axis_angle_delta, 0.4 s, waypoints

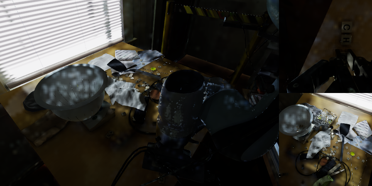R 446 230 27, -2 0 -100, 100 2 -2, 17. Camera 479 479 542, 18 -73 -66, -97 -25 1

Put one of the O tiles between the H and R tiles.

position: 0.7 0.4 -0.8; rotation: 0.01 -0.73 -0.68 1.5; gripper: 0.0
